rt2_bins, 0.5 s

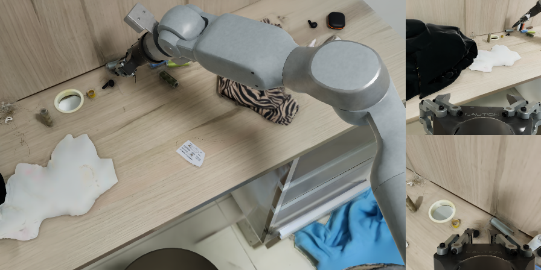R 808 -58 71, 54 36 -76, 55 -84 -1, 27. L 296 440 204, 74 -33 -59, -40 -92 2, 101. Camera 85 102 977, 44 -24 -87, -48 -88 0

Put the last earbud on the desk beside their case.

0 129 133 115 128 128 128 187 128 128 128 128 128 128 0
